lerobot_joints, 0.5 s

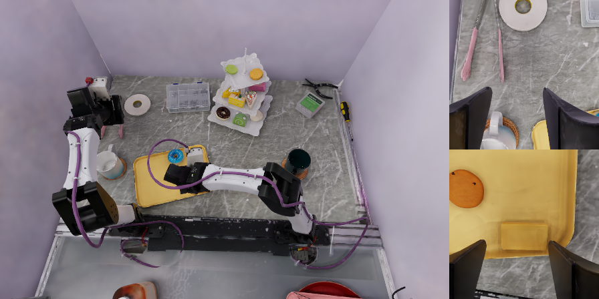R joints 74 117 88 -46 26 60, 161 95 46, 48 11 -87, 19 -98 -1, 72. L joints 20 76 66 -29 13 9, 362 405 209, 79 6 -61, 8 -100 1, 57. Camera -161 -13 972, 46 1 -89, 4 -100 1
{"right_j1.pos": 74.3, "right_j2.pos": 117.1, "right_j3.pos": 87.7, "right_j4.pos": -45.6, "right_j5.pos": 25.7, "right_j6.pos": 59.5, "right_grip.pos": 80, "left_j1.pos": 20.2, "left_j2.pos": 76.4, "left_j3.pos": 66.0, "left_j4.pos": -29.0, "left_j5.pos": 12.5, "left_j6.pos": 9.3, "left_grip.pos": 63}

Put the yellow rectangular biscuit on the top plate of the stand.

{"right_j1.pos": 74.2, "right_j2.pos": 117.0, "right_j3.pos": 87.7, "right_j4.pos": -46.3, "right_j5.pos": 26.0, "right_j6.pos": 59.7, "right_grip.pos": 80, "left_j1.pos": 23.5, "left_j2.pos": 71.7, "left_j3.pos": 61.1, "left_j4.pos": -30.2, "left_j5.pos": 11.2, "left_j6.pos": 9.4, "left_grip.pos": 64}
